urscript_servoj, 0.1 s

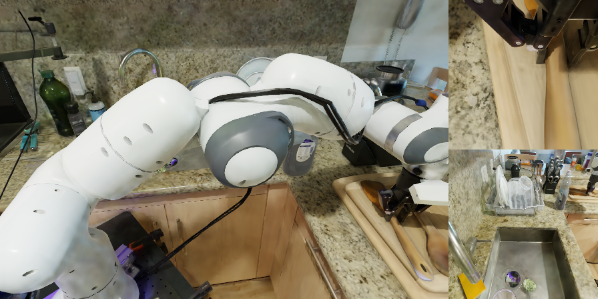R joints -36 52 8 -63 -7 114 -70, 657 -402 206, 0 0 -100, 65 -76 0, 33. Camera 9 -397 739, 57 59 -57, 72 -70 0
servoj([-0.6312, 0.9093, 0.1379, -1.0923, -0.1213, 1.9970, -1.2173])
rq_move(161)

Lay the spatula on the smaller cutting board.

servoj([-0.6371, 0.8972, 0.1426, -1.1039, -0.1149, 1.9968, -1.2218])
rq_move(95)
